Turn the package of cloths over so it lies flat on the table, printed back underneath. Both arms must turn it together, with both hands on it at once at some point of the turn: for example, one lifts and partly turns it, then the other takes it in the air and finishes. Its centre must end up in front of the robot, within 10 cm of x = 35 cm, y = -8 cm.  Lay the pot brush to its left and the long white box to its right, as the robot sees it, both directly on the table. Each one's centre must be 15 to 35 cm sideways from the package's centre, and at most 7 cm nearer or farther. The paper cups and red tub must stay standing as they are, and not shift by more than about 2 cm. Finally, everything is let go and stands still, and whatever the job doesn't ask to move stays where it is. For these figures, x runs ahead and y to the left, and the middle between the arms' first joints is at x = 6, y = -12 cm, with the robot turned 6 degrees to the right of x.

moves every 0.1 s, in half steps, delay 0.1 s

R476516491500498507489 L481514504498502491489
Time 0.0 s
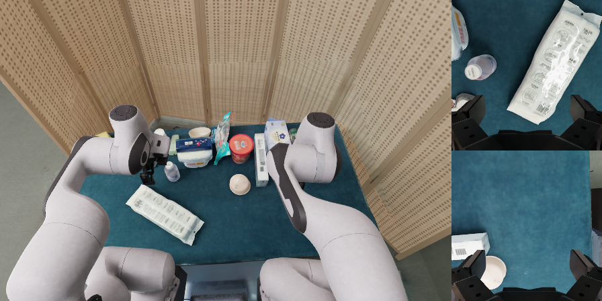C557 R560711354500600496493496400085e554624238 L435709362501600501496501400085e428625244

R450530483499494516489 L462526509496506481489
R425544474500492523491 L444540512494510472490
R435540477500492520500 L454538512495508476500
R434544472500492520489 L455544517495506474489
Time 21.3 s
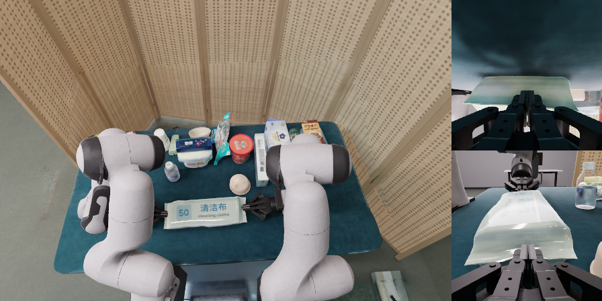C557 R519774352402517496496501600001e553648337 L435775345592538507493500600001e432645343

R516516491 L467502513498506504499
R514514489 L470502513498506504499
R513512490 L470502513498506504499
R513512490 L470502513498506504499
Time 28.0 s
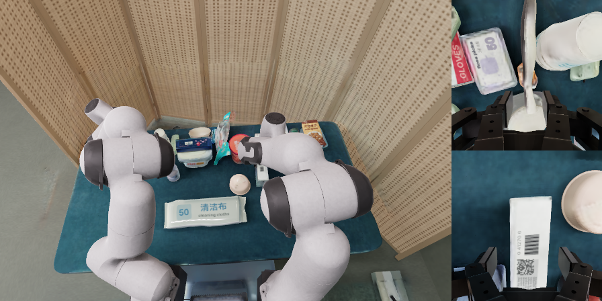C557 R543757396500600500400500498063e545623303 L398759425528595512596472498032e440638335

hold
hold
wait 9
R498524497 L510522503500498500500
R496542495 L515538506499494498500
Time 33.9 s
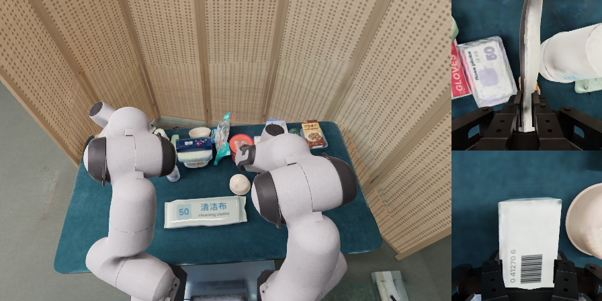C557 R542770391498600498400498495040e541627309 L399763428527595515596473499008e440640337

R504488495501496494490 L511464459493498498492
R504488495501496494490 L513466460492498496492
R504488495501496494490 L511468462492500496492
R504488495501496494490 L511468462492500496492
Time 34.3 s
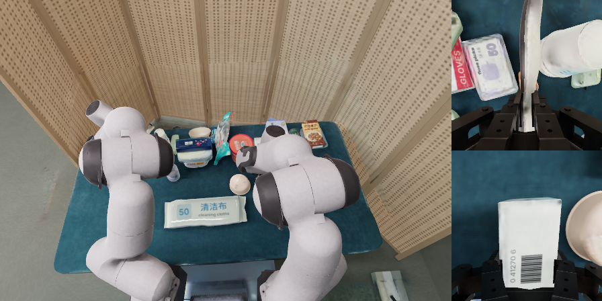C557 R542770389498600497400498494040e542626308 L398759427527595515596472499008e439637334

R503488498 L509470463493500498492
R503488500 L512476466493498498492
R502490503 L515480466493498498492
R504490505 L516484468492498499492
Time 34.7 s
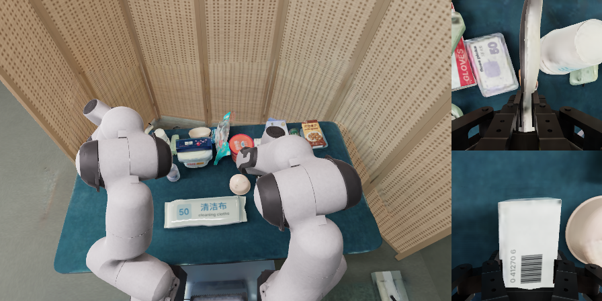C557 R543770388498600497400498493040e542626307 L398757426528595515596472499008e439636333

R502490506 L514486469492498499492
R499492506 L513488470492498499492
R500494503 L513488470493500498492
L511486474
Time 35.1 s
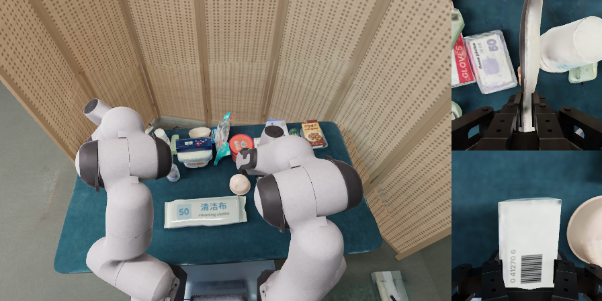C557 R543768389500600498400500493040e542625307 L398757424527595513596473500008e439635332

L508488481
L504492489
L502496496
hold
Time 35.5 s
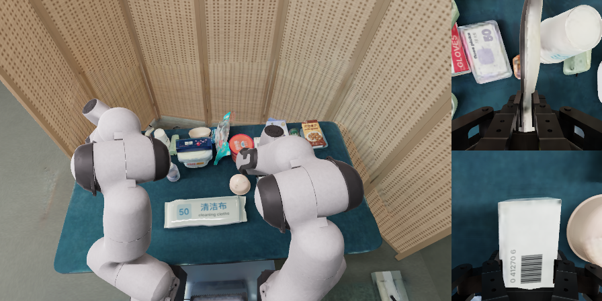C557 R543768389500600498400500493040e542625307 L400755421529595512596471501008e439633330

L498504504
L498506504
L498506504
L498506504
L498506504
L498506504
L496506505
L496506505
R501502484497500500490 L498506474
R501502469496500501490 L501506444
R502500456493500500490 L503506418
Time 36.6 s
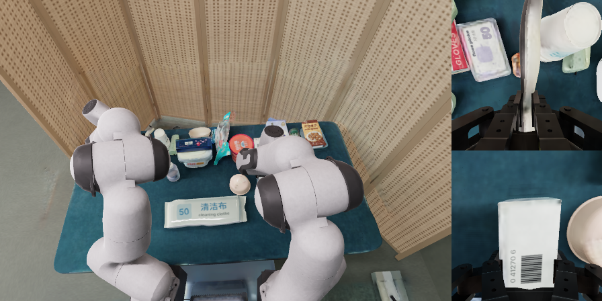C557 R543769388501600496400500493040e543625306 L400756420528595511596471501008e438633328

R501498462 L506498428
R500494457 L513488418
R498496451496502501490 L515482411508502497492
R499496446494502502490 L517482400508504497492
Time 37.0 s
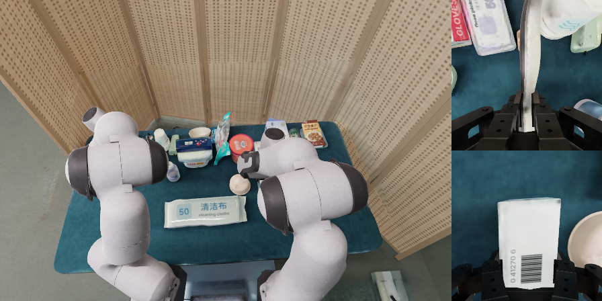C557 R544769383501600494400500493040e544624304 L399758411527596509596473502008e438630325

R498496454 L517482420508504497492
R499498453494500502490 L520484417508502494492
R500498450 L519486413508502494492
R501498444493500500490 L519490403508502497492
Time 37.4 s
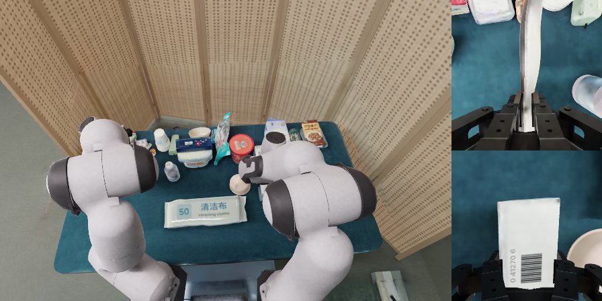C557 R544769376501600492400500493040e547622301 L399758397526596509596473501008e433624314

R498498454 L519490423506502495492
R497498452494502502490 L524490422508500494492
R497498450493502500490 L524492419510500493492
R501498444493502500490 L522494410509500496492
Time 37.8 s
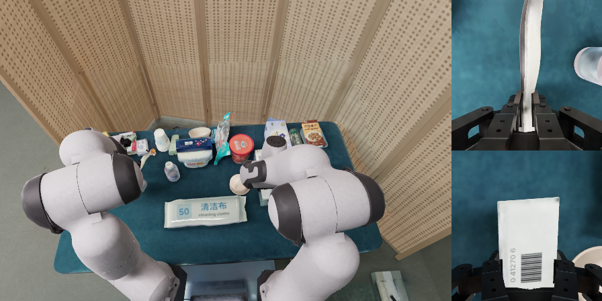C557 R544769371501599489400500494040e549621298 L400759387526596508597474500008e428621306

R499498456 L523492430510498493492
R498498451 L526492428511498492492
R499498448494500502490 L521492424511498492492
R499498443493500500490 L516496412511498494492
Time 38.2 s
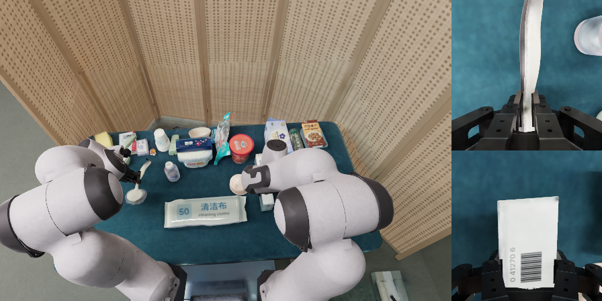C557 R545769364501599487400500494040e552620295 L401761374526596507597474499008e420619294

R499498456 L518494434511498494492
R499496453 L519494433512498493492
R501498452494502502490 L523494430511498494492
R501498444494502502490 L519498418510498497492
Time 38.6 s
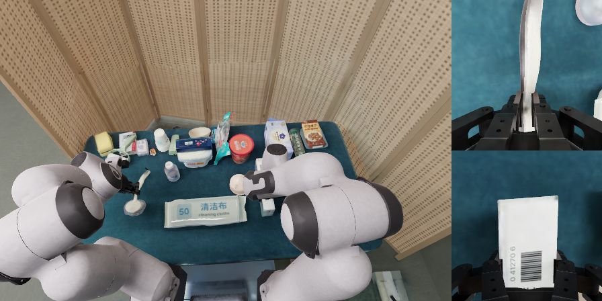C557 R545769358502599484400501494040e554619292 L402763362527596507596473499008e415618283

R500496457494502502490 L517494440510498497492
R501496449494502502490 L519500438512498496492
R503496440491502502490 L517508437512498496492
R505496446494502502490 L515510444512498499492
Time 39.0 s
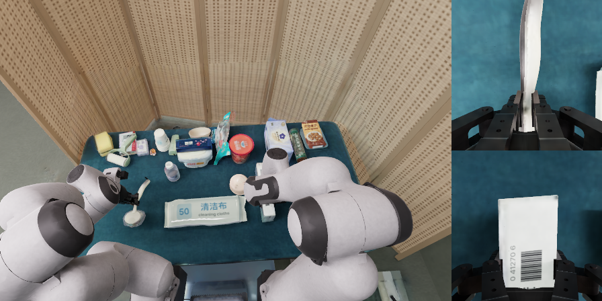C557 R545769352502598482400501494040e557618289 L403764352528596507596472499008e414619275

R505496436492502503490 L513524455510500500492
R507496427491502502490 L513534468512500499492
R507498440494502502490 L510534483510502500492
R505502456 L504536492507500500492
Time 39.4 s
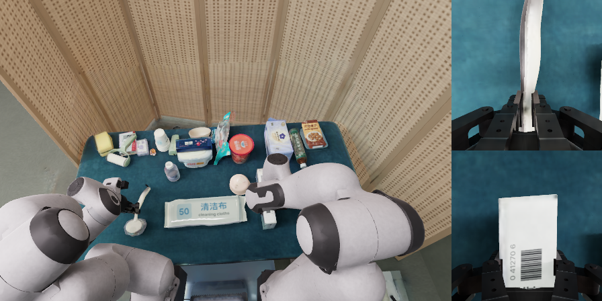C557 R545769344502597478400501494040e560618285 L404768345529595509596471499008e413619272

R502504473 L499528496
R504506485498502501490 L494522499
R504508492 L492512499
R504510492 L490504500
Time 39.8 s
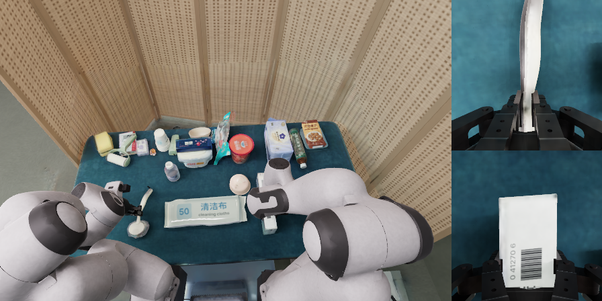C557 R545769340501597476400500494040e562617282 L406772344530595510596470499008e411619275

R504510492500502500532 L488500501502500503537
R504508492500502500532 L490498503504500502537
R505508494498502501532 L490498503504500502537
R505506496500502500524 L490496503504500502525
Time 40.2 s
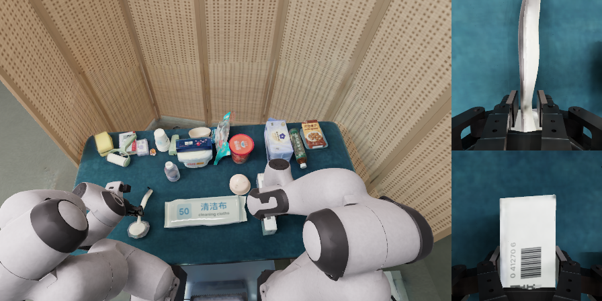C557 R545770339501597476400500494059e562617282 L406772344529595510596470499033e411619276

R504476502500502500513 L489468506504500502512
R504448505 L490442507
R510418517 L485414516
R513396530 L481392532506498498500
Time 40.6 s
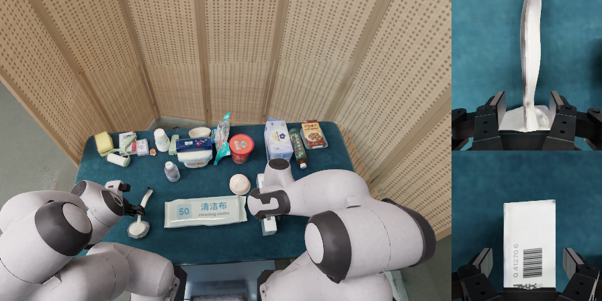C557 R546766338502597474400501495072e565617278 L404768343527596507596473498045e415619271

R523384548e539504405 L472378546509496498500
R532382556e527506420 L467374555509496498500
R527416542 L476406541506498498500
R518452527 L487442522
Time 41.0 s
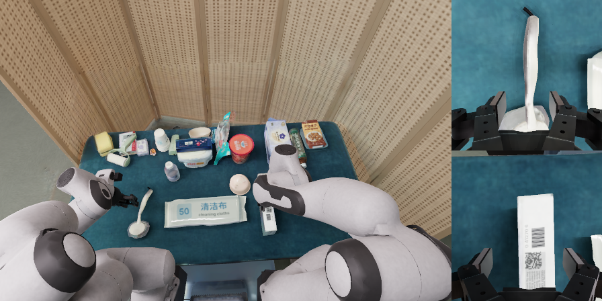C557 R549750345500597476400500497072e570618268 L400752351528595511596472498045e419620260

R508482511 L495474504
R504498502497494500500 L501492494
L502496493
R504502502 L502494496
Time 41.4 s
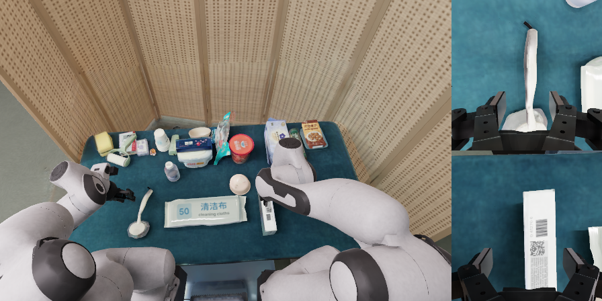C557 R550748346500597477400499496072e571618264 L399750352529595511596471498045e419621258

R504502505 L502494496
R504502505 L502494499
R501502504 L503494500
R500502503 L503496500
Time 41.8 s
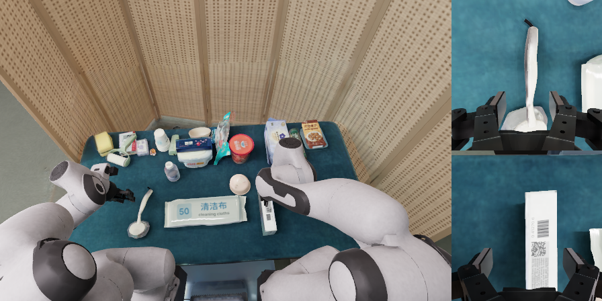C557 R550748346501597476400499495072e571618265 L399750351528595510596472498045e420621257

L504498499
hold
L503502498
L502502499
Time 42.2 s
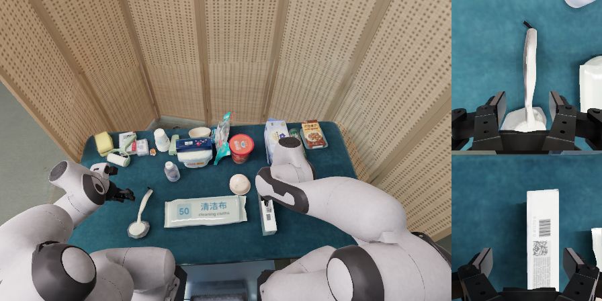C557 R551748346501597476400500495072e570618266 L399749352529595511596472498045e420621256

hold
R497500500
R497500500
R497500500
R497500500
R497500500
R497500500
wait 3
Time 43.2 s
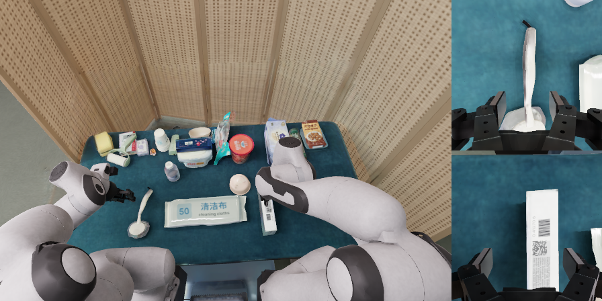C557 R550748346501597476400500495072e570618266 L399749351529595511596471498045e420621256

hold
hold
hold
hold
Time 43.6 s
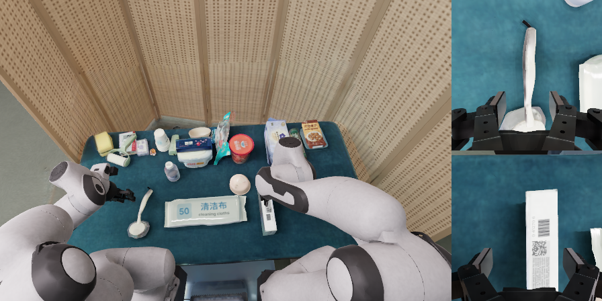C557 R550748346501597476400499495072e570618266 L399749351529595511596471498045e420621256

done
